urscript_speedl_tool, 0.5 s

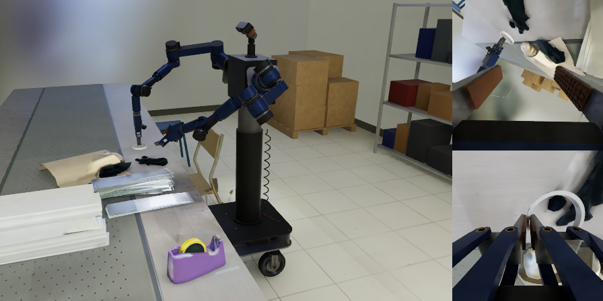R -535 792 2310, 0 100 0, 31 0 -95, 5. L -353 657 1980, -76 42 50, -29 46 -84, 75. Base. Head 0 47. Camera 874, 0 34 94, 100 0 0

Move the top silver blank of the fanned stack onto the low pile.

speedl(in_tool([0.000, 0.000, 0.000, 0.00, 0.00, 0.00]), a=5) # right
rq_move(255) # right
speedl(in_tool([0.022, -0.024, 0.071, -0.07, -0.56, -0.99]), a=5) # left
rq_move(0) # left
set_base([0.000, 0.000, 0.000])
set_head([0.00, 0.00])
